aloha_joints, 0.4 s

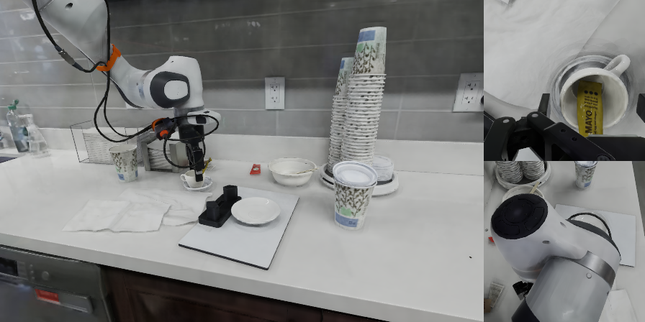R joints 5 26 -5 -110 2 136 31, 628 -2 40, 0 -1 -100, 52 85 -1, 88. Camera 130 -571 356, 74 58 -34, 60 -80 -3
[0.087, 0.454, -0.093, -1.913, 0.041, 2.374, 0.545, 1.00]

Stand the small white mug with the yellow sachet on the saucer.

[0.083, 0.443, -0.089, -1.931, 0.054, 2.382, 0.532, 1.00]
